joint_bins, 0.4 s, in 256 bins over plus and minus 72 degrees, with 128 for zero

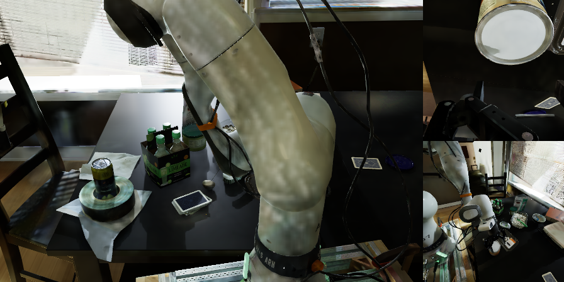R joints 62 39 -56 -167 24 185 75, 304 -192 99, 0 -56 -83, 100 5 -4, 88. Camera -491 229 772, 83 -15 -53, -18 -98 -1

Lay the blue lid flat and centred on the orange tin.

59 118 154 156 108 117 101 255
